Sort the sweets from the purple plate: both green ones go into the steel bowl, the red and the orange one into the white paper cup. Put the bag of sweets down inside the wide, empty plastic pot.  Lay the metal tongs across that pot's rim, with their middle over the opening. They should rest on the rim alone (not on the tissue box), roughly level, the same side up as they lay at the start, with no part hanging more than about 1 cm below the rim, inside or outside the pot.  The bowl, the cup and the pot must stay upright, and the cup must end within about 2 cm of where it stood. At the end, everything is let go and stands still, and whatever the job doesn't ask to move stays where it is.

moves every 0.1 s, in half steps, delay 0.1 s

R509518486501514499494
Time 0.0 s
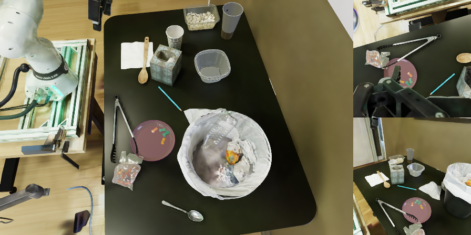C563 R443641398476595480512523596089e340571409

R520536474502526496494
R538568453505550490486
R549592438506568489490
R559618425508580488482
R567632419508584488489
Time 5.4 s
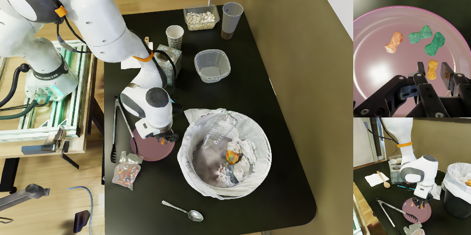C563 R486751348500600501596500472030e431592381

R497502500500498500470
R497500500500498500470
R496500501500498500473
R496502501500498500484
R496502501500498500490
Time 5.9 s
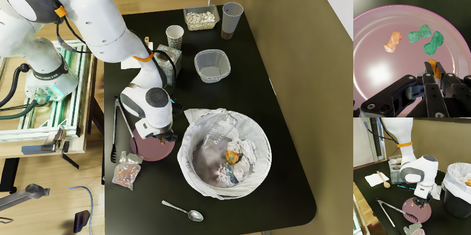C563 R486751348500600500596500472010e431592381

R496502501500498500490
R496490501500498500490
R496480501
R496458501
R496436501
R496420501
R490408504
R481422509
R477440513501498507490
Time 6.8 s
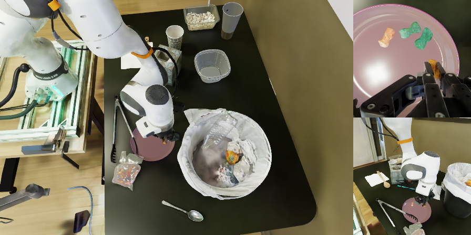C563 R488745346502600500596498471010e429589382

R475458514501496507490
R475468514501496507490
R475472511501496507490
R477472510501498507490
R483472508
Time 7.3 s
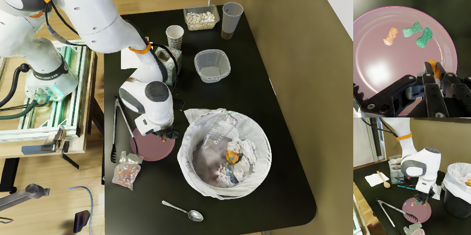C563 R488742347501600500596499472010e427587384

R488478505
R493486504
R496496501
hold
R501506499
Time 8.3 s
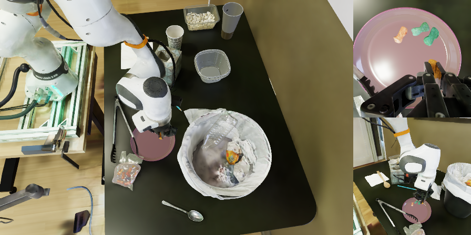C563 R485738348499600501596501472010e424583386

R506506497
R506506497
R506506497
R506504497
R506504497
R506502497
R504500499
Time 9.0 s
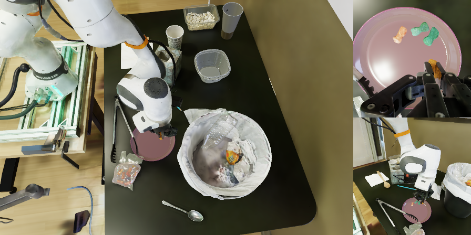C563 R485739348499600501596501472010e424584386

hold
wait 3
R501476516499498499490
R501454531
R502410557499494499490
R497370581501492499490
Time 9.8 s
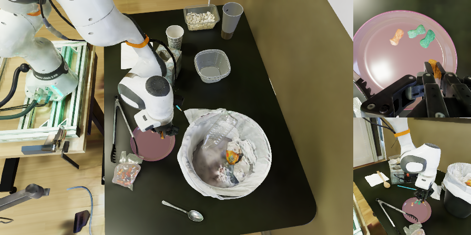C563 R487737349500600500596500473010e423582387

R487336603503492500490
R478318613503492500490
R473318626501490501490
R468330636501490501490
R470358653501488501490
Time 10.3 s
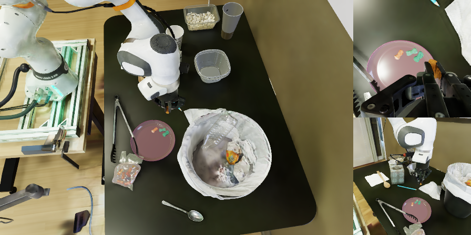C563 R492711368500600500598500479011e407571398

R474382666501486501490
R477422679501484501490
R480452684501482501490
R482478685501482501490
R485492685501482501490
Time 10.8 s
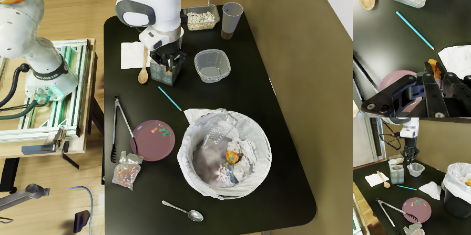C563 R493693401501600500599499490011e391565406

R488500682500484503490
R494504682501484501490
R503522680501484501490
R513538676500484503490
R519562663500486503490
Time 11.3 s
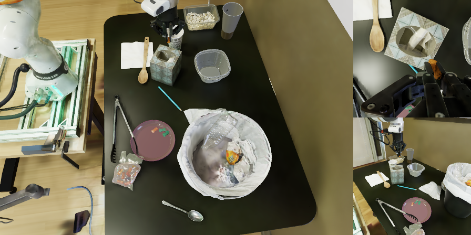C563 R492693437501600500600499502011e393566412

R525580654501490501490
R527594642501492501490
R528602633503492503490
R526596616501494501490
R527588602503494500490
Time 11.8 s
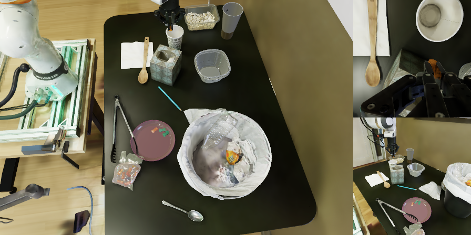C563 R493705463500600499600500508011e407571418

R524568578
R522550561
R519528537
R514514519
R512504508
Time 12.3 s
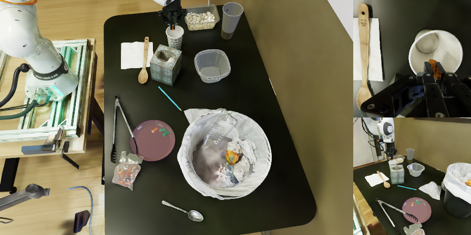C563 R495717478499600499599501511011e419579425

R508500503
R508500503
R507500502
R504500502
hold
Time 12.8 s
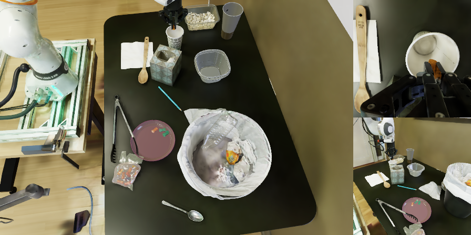C563 R496718479500600500599500511011e420579425

hold
hold
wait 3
R503518503
R504538504
R504554507
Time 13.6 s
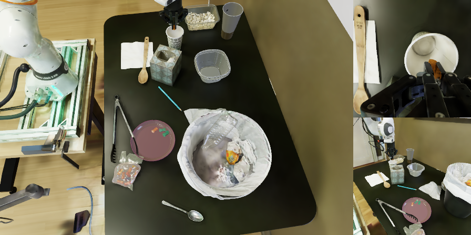C563 R496718479500600500599500511011e420580426

R504564507
R505564506
R505562506
R507552505
R507544505
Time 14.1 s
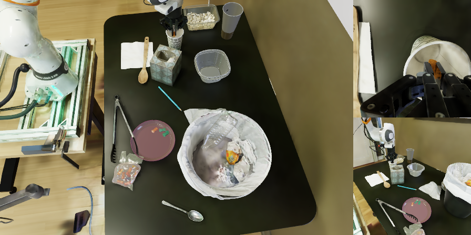C563 R496729479500600500599500512011e425585428

R505528503
R505514503
R505502503
R503500503
hold
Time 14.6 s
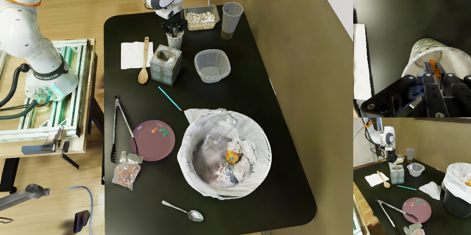C563 R496734480500600500599500512011e428588430

hold
hold
hold
hold
hold
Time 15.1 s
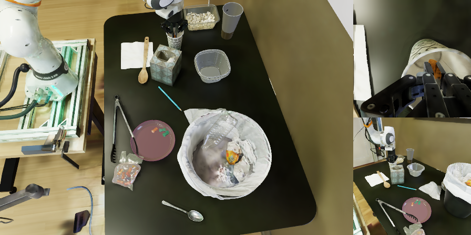C563 R496734480500600500599500511011e428588430

hold
R500498500500500500514
R500498500500500500508
R500498500500500500508
hold
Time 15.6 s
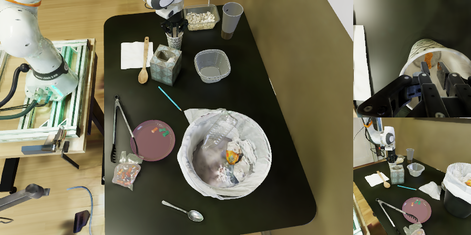C563 R497734480500600500599500511019e428588430

R499470499
R499442499500504500500
R495404486499506501500
R487370474500510503500
R473358430500518506500
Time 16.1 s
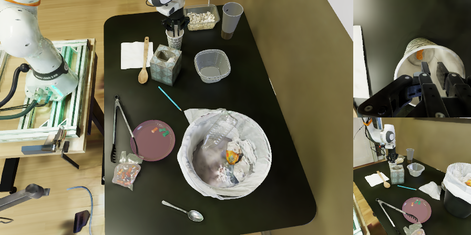C563 R499729480502600500600498509018e426586428

R457360388500526506500
R441380346500530506500
R429396322500532506500
R423420309501536507506
R419436304503538506506
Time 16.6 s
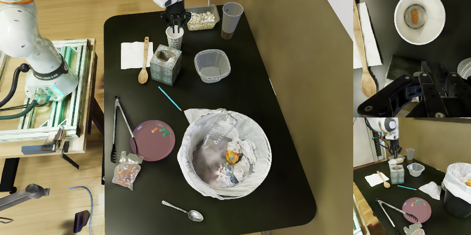C563 R499709464502600499600498493018e413574420

R420454306503540506506
R420466308504542504500
R420476314504542504500
R423484317503542503500
R427492322504542502500
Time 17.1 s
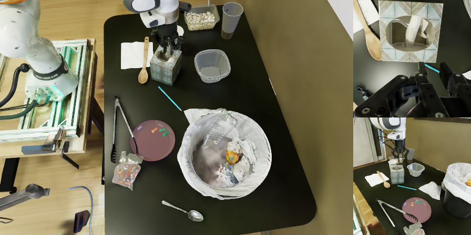C563 R491702422501600498592499461026e396566410

R431500323506542500500
R437524334504540499500
R444546341504536499500
R449570358504528499500
R456590370504522499500
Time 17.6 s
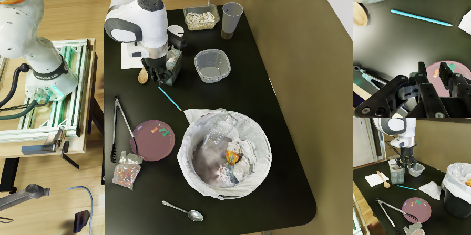C563 R481705388500600499577499436026e393565403

R464606385504516499500
R471616395503514500500
R477610411503510500500
R483600424503508500500
R491576441503506500500
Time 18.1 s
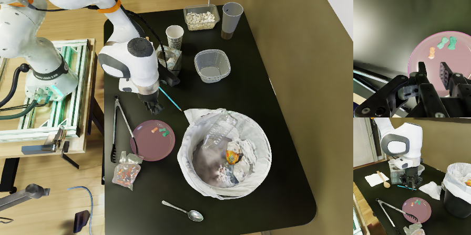C563 R475721368500600499569499428026e404569398

R497558454
R502534472
R504518486
R504506496
hold
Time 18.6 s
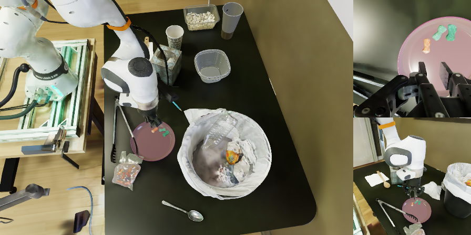C563 R474732359499600499566500425026e414575393

hold
hold
hold
hold
hold
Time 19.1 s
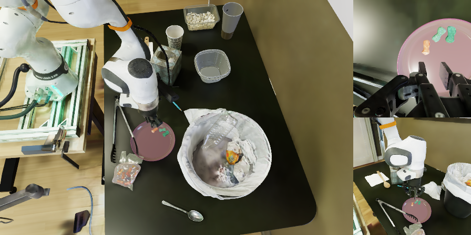C563 R474732359500600500567500426026e415575393

hold
hold
hold
R501524501
R503550503
R503570503
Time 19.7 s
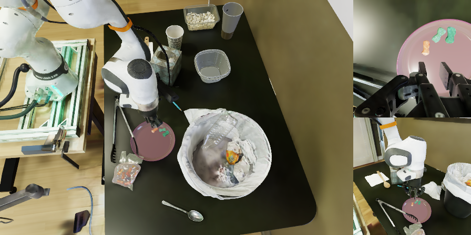C563 R474733359500600500567500426026e415576392

R501582501
R503574497
R506562495
R509550495
R507544496
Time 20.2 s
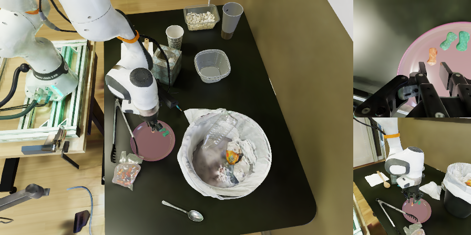C563 R474744360500600500567500426026e424582389

R507540496
R506538497
R504528496
R503518497
R503510497
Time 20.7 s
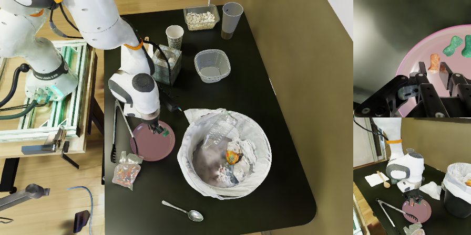C563 R474750360500600500567500426026e428587387

R503504497
R503502497
R503502497
hold
hold
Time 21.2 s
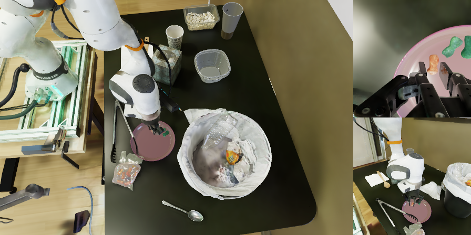C563 R475751360500600500567500426026e429587387

hold
hold
R500500500501498499474
R500500500501498499474
R500500500500500500477
R499500501500500500486
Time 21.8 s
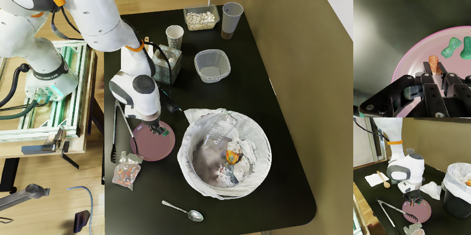C563 R475751360500600501567500426014e429588386

R499500501500500500487
R499500501500500500487
R499490501
R499480501
R499458501
R499436501
R497420503
R490412506
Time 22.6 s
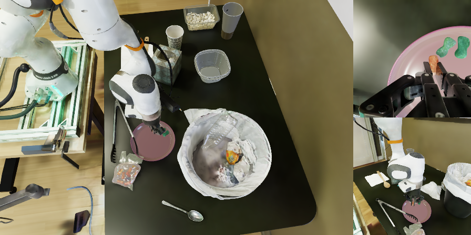C563 R476749359502600500567499426014e428586387

R482428510
R478448514
R475468514
R475478511503500506490
R477482510503500506490
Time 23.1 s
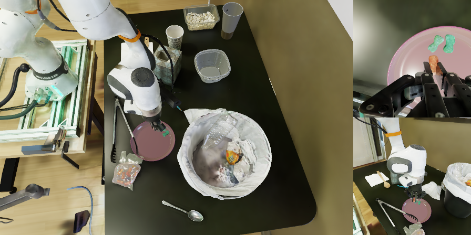C563 R478741358503600500567498426014e423581389

R480482510
R485482508
R490484506
R494490503
R497496503
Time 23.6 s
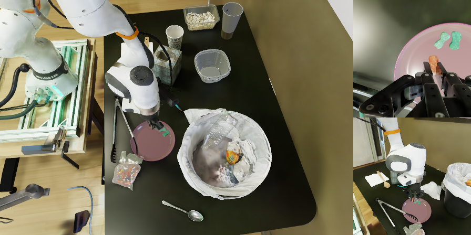C563 R475739360500600501568501427014e421579391

hold
R501504499
R501506499
R503504497
R503504497
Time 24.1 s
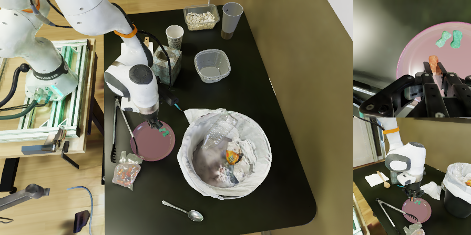C563 R474738360500600501568501426014e419578391

R503504497
R503504497
R503504497
R503504497
R503504497
R503504497
R503504497
R503504497
R503504497
R504504499
R504502499
R504502499
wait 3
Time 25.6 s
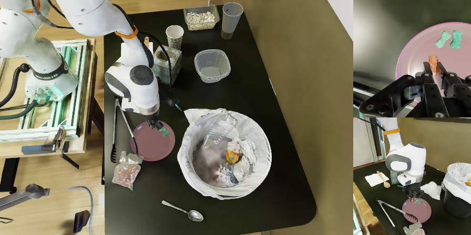C563 R475739360500600501568501426014e419578391

hold
R502476514500498500490
R506452527500494500490
R510406556500490500490
R508364578500488500490
R506330602500486500490
R496312616503484500490
R490314630503480500490
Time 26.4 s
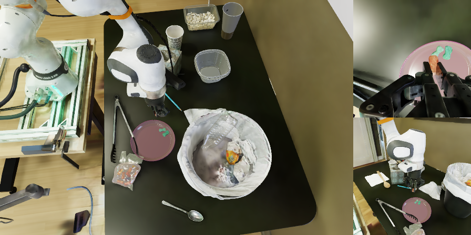C563 R480727367500600499572500431014e412573397

R486326638503478500490
R488358655503474500490
R492386668503472500490
R498428681501468501490
R505460686501466501490
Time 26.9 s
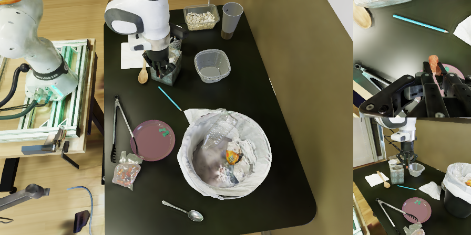C563 R485696397501600500583499444014e387564405

R513482689500466503490
R520494691501466504490
R525508690503468506490
R530520690503468506490
R531538673503470506490
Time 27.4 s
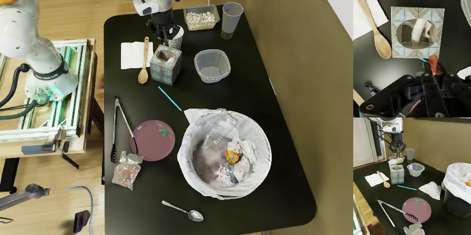C563 R488692429503600499593497463014e387564410

R532552659501474507490
R533570639501480507490
R535582627501484504490
R536594618501488501490
R533600615501488501490
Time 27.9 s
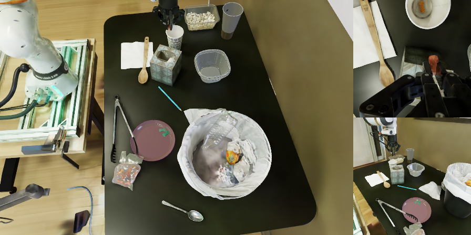C563 R492701461500600499598500480014e403570418

R531600604501490501490
R529596592503490500490
R524590569503494500490
R520584549
R515582529
